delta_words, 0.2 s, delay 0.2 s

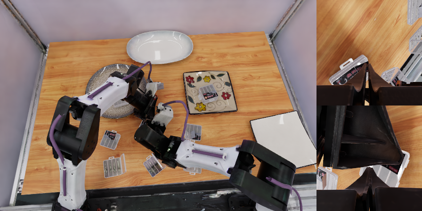R -54 768 234, -30 63 72, 87 49 -7, 0. L -15 766 264, 64 74 -22, 63 -66 -41, 0. Camera 795, 0 91 40, 100 0 0

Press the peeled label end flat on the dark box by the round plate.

R right 7 down 11 near 4 tipnear 1 ccw 1 tipright 3 L left 2 down 13 near 5 tipnear 1
